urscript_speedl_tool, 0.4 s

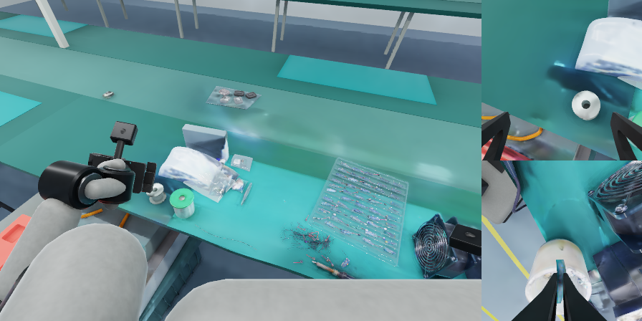R 446 472 124, 0 100 1, 74 -1 67, 5. L -267 433 390, -14 66 73, 97 23 -2, 89. Base. Camera 599, 0 71 70, 100 0 0

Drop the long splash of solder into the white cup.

speedl(in_tool([-0.082, 0.016, 0.007, -0.02, -0.01, 0.02]), a=5) # right
rq_move(249) # right
speedl(in_tool([0.000, 0.000, 0.000, 0.00, 0.00, 0.00]), a=5) # left
rq_move(3) # left
set_base([0.000, 0.000, 0.000])
